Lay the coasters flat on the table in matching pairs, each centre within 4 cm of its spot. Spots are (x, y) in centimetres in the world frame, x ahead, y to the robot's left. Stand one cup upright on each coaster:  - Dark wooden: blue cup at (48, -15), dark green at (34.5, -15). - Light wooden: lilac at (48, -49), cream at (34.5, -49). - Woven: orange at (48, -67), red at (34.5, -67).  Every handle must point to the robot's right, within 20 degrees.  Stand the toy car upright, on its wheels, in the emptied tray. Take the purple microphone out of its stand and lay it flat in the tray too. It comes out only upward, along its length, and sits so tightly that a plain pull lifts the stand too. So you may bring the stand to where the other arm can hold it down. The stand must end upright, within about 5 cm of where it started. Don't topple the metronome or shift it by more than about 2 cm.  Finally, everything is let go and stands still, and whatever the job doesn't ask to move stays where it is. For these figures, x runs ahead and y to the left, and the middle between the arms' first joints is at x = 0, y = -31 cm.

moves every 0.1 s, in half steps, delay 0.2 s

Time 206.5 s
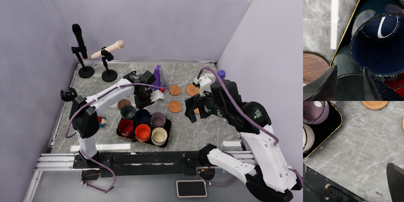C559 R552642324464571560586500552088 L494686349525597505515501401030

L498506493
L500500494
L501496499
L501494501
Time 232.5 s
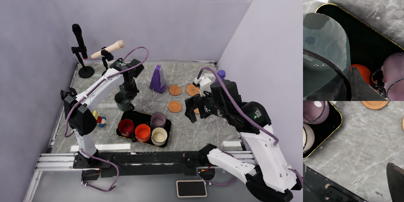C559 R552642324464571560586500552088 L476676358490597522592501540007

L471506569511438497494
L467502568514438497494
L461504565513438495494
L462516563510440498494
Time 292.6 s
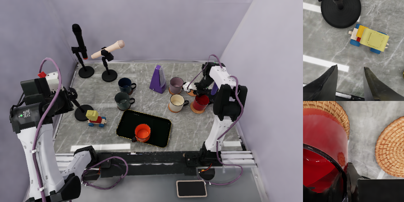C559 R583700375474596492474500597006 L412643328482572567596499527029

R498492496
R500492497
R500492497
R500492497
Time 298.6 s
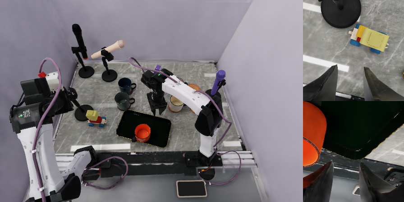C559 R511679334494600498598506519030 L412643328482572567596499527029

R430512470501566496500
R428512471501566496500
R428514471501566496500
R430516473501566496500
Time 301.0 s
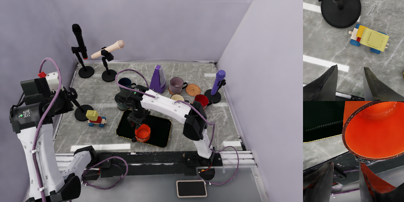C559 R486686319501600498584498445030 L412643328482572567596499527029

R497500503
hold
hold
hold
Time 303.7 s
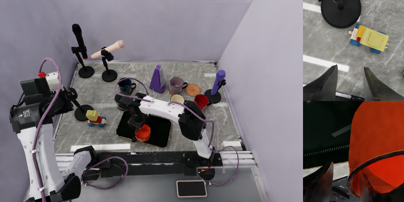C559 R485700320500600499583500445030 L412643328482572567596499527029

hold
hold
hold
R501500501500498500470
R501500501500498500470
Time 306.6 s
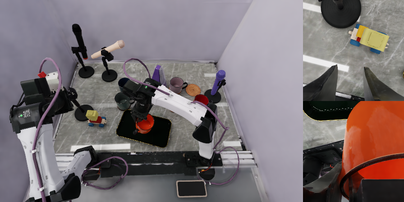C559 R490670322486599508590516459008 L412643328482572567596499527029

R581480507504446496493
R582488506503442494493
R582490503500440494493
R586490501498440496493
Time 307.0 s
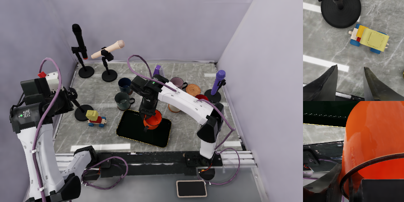C559 R500672326490599506598511481008 L412643328482572567596499527029

R588486500498440496493
R592482498498440496493
R593476497499440499493
R597468495501440501493
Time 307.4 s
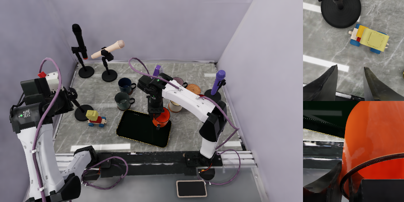C559 R512676328496600501600504507008 L412643328482572567596499527029

R603462495503438503493
R602454499507438504493
R601448504510438504493
R594448514513438504493
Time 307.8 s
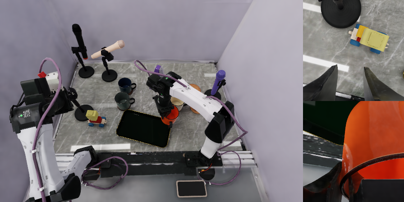C559 R525675329497600499594503533008 L412643328482572567596499527029

R590448521516440504493
R585452533518440501493
R579454541520440499493
R575454551521438498493
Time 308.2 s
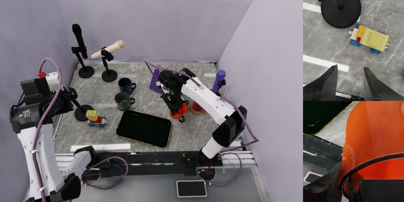C559 R537670333494600504583503556008 L412643328482572567596499527029

R571454561523438496493
R569450573524440498493
R564448581525440496493
R545454564523454496493
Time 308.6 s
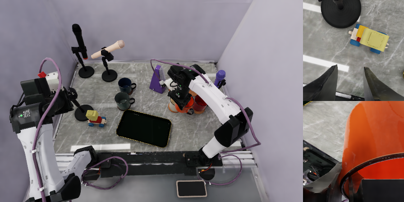C559 R547668341494600507565499576008 L412643328482572567596499527029

R543464565518454492493
R545472569515452492493
R540472565515462495493
R548472572517460494493
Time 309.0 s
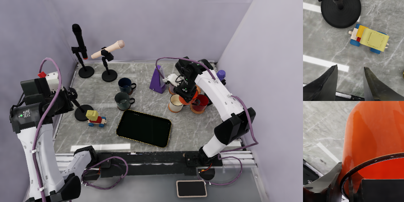C559 R554666350494599511547493588008 L412643328482572567596499527029

R545470575518458492493
R538468571518460495493
R546474576518460492493
R552476579517458491493
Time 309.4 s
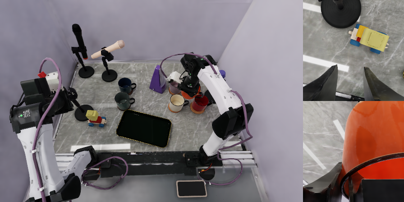C559 R561666359495599512531490595008 L412643328482572567596499527029

R546476576517462491493
R551480583517460491493
R554486580514460491493
R552486579515460492493
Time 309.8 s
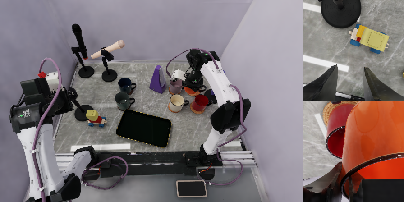C559 R568668368497599511514489598008 L412643328482572567596499527029

R555494582512462493493
R555502579512460493493
R552504579511462494493
R551516575508464494493
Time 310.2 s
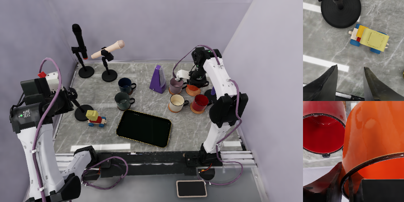C559 R576672377498600509496491600008 L412643328482572567596499527029

R548524572505468494493
R543528568504470496493
R534538557500476497493
R527540547499482499493
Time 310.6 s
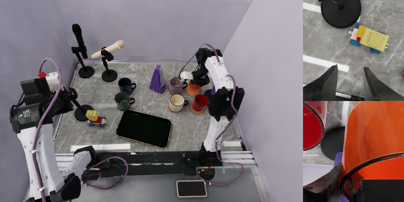C559 R583681384499600502481497598008 L412643328482572567596499527029

R520536538499486499493
R514520532503490500493
R512508528507494501493
R509500525513498501493
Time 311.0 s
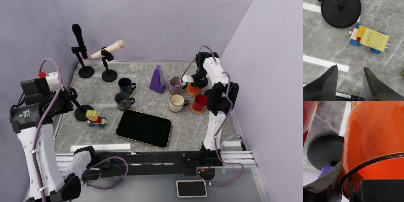C559 R586693387500600493473506596008 L412643328482572567596499527029

R509492522514500500493
R508498515511500500493
R506498511508500500493
R506496511510502501493
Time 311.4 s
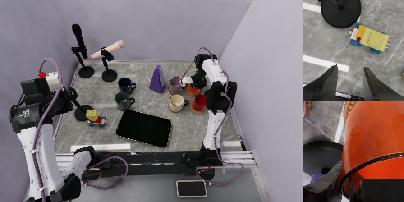C559 R586696389500600495472505596008 L412643328482572567596499527029

R507496512510502501493
R507496512510502501493
R507490512510502501493
R506492511508502500493
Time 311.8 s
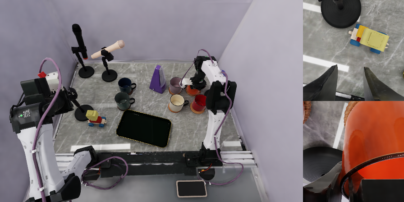C559 R586699389500600495471505596008 L412643328482572567596499527029

R506494508508502500493
R506494505507502501493
R506496505507502501493
R506496505
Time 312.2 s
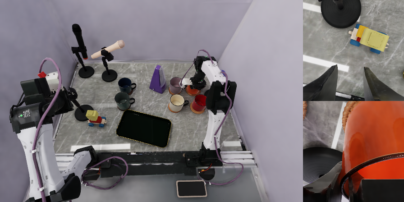C559 R586699389500600496471504596008 L412643328482572567596499527029

R506496505
R507494504
R507494504
R506494503
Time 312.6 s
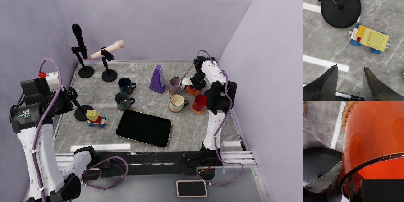C559 R586700390500600497471503596008 L412643328482572567596499527029

R506494503
R506494503
R506494503
R504494501
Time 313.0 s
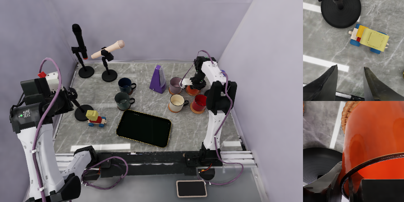C559 R587700390499600498471502596008 L412643328482572567596499527029

R503492500
R501492499
R503492497
R501492499500502500523
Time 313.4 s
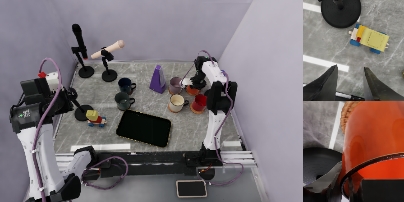C559 R587700390499600498471501596008 L412643328482572567596499527029

R501492499500500500523
R501492499501500499520
R497492500
R494494500
R494494500
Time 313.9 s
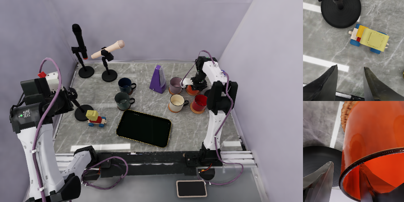C559 R588700390499600499472501596030 L412643328482572567596499527029

R494494500
R494494500
R497498500
R499484501503500500500
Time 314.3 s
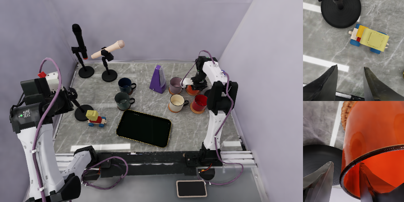C559 R588699390500600499472500596030 L412643328482572567596499527029

R500468500507500501500
R499440501516500501500
R499418501521500501500
R493414502521506498500
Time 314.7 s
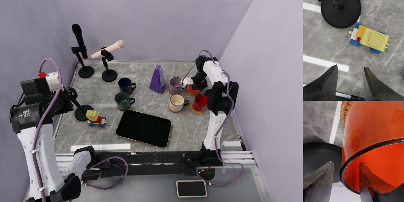C559 R588696391500600502472498596030 L412643328482572567596499527029

R487426502520514497500
R479448502521526495500
R468458502524534495500
R463462501531538496500
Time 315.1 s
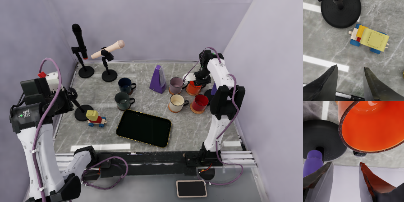C559 R588683390501599514476487596030 L412643328482572567596499527029

R465466505537542499500
R469472510541546500500
R474474516544548503500
R472478518546546507500
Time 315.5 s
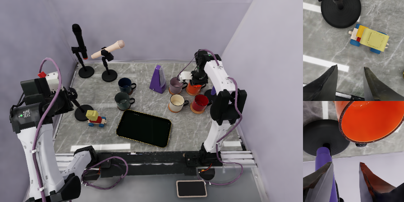C559 R582678388507596526491474596030 L412643328482572567596499527029

R474478519547546508500
R474476519548546510500
R475474521550546511500
R478474521550544514500
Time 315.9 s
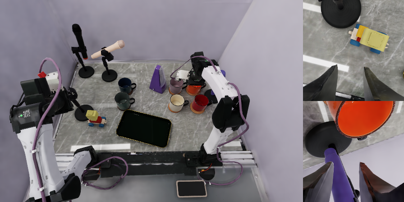C559 R578676386512591541510458590030 L412643328482572567596499527029

R481474520551544515500
R485472522553544517500
R488470522553544517500
R491468524554542518500
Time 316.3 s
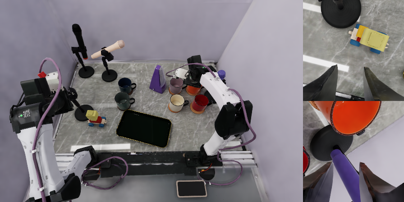C559 R576674385517582554528443577030 L412643328482572567596499527029

R497466524554542518500
R501464525554542518500
R504460525556542517500
R506456525556542517500
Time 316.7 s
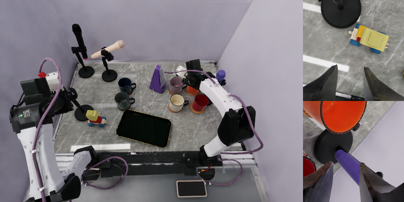C559 R576671385523572566544432559030 L412643328482572567596499527029

R508456524556542514500
R511454524556542514500
R512454519557542515500
R512454517556542517500
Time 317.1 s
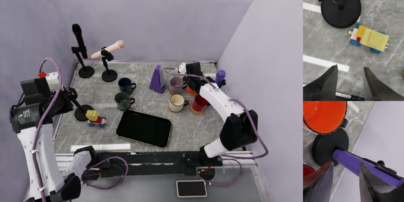C559 R578667385532559575556425535030 L412643328482572567596499527029

R513454512557542518500
R512452511559542516500
R510456507559542519500
R509456503559540519500
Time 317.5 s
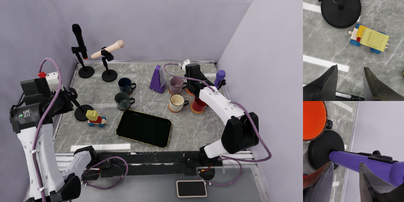C559 R580663385542545579564424509030 L412643328482572567596499527029

R507456501560538521500
R507458496559538522500
R505460494560538523500
R504462490559536525500
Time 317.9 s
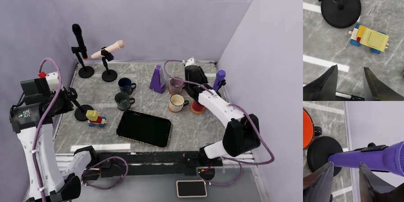C559 R582659384553531579568429483030 L412643328482572567596499527029

R504466487559536525500
R505470483559536525500
R506470481559534528500
R508476480559534528500
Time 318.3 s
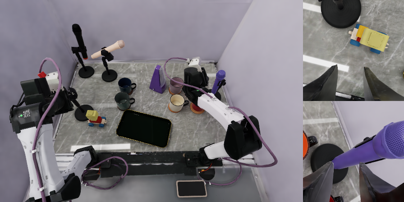C559 R583656381562519576569442458030 L412643328482572567596499527029

R506476479559534528500
R506480479559534528500
R508484477556534528500
R509488478553532528500
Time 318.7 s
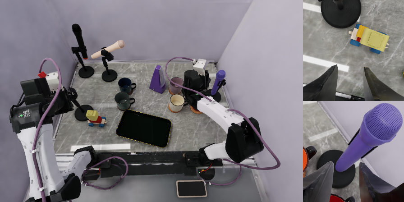C559 R584654377571509570567461437030 L412643328482572567596499527029

R512490481549530524500
R507492487539524520500
R507498493532520516500
R506500497526516513500
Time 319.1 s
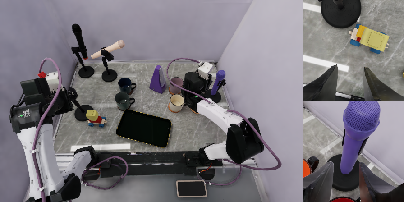C559 R587652374579503561560481422030 L412643328482572567596499527029

R509504503520514511500
R511510505516514507500
R512512508511512505500
R506512508507510504500
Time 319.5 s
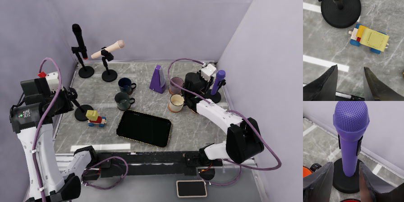C559 R588651373582502557557492418030 L412643328482572567596499527029

R505516510501508501500
R503518511500506500500
R503518511499506499500
R503518511
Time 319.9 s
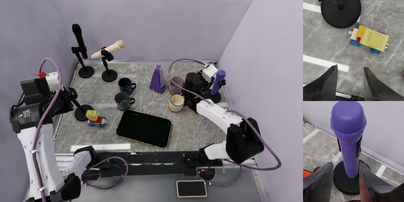C559 R588651372583501555555496417030 L412643328482572567596499527029

R502514510
R502504504
hold
R500494500
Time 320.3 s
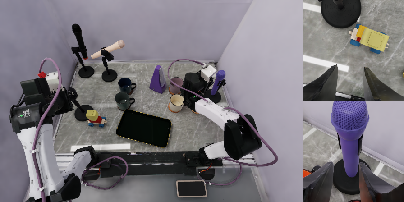C559 R588653374585501553553495416030 L412643328482572567596499527029

R500496500
hold
hold
hold
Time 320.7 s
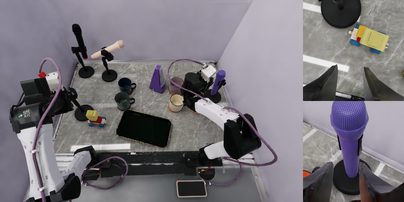C559 R588653374585501553553496415030 L412643328482572567596499527029

R500500497499498501540
R500504494499500501540
R500502494499500501539
R500500497500498500512
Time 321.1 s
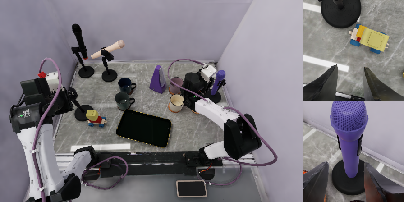C559 R589653373585501553553495415068 L412643328482572567596499527029

R524500512501498501508
R543502524
R555506532
R545508537
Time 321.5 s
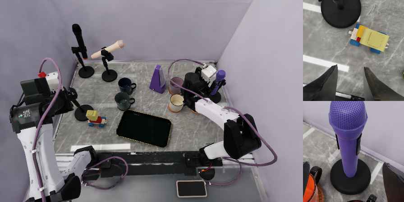C559 R592653374586501551551495414080 L412643328482572567596499527029

R530508539500490500500
R520506535500490500500
R515500531501490501500
R511496529503492500500
